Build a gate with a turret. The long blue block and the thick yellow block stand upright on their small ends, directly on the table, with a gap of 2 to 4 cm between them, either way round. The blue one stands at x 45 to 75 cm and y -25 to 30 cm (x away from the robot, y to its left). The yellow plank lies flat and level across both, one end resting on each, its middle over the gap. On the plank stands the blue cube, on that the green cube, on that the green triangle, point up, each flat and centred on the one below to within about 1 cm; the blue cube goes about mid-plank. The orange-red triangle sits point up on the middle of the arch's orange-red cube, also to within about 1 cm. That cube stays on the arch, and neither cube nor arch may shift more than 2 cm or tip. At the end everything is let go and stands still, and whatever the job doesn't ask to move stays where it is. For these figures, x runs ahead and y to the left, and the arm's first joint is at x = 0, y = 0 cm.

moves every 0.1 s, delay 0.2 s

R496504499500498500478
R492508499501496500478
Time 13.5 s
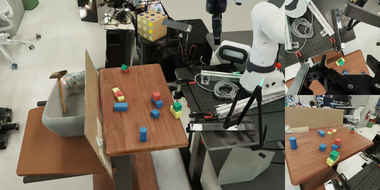C540 R572634496516598487478491403088e675559540

R482523496502490501480
R474537494503484503491
R464555493505479504500
R459567493505476504500
R456575492504476504500
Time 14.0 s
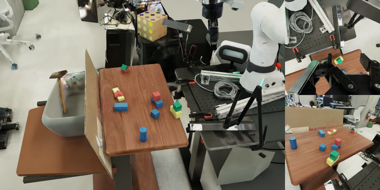C540 R567640494515598490487492401065e669557539

R455579492503477504500
R456581492503478504500
R457581492502478505500
R459577492502478505500
R461573493502477506500
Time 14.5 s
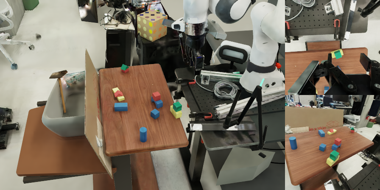C540 R553664492510599497512495401065e649551535

R470560495501478506500
R477548496501479506500
R484529498500485505500
R489515499500491503500
R492504501500495502500
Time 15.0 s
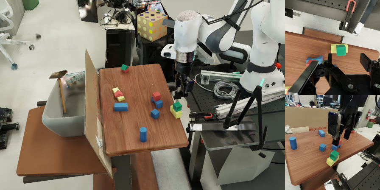C540 R541692489502600500539499408065e623552529

R493499502500497502500
R493497503
R494497503
R495497504
R495497504
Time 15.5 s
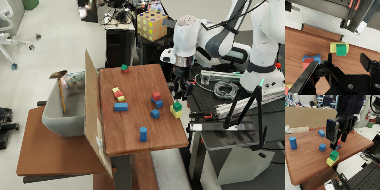C540 R540696489501600500543499410065e619553528

R495497503
R496498502
R498498501
hold
hold
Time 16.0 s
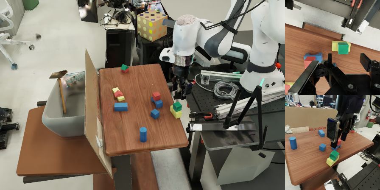C540 R539695490500600500545500410065e619553528

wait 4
R499506500
R498512499
R497525496
R497538493500500499500
R498545493
R498548494500501499500
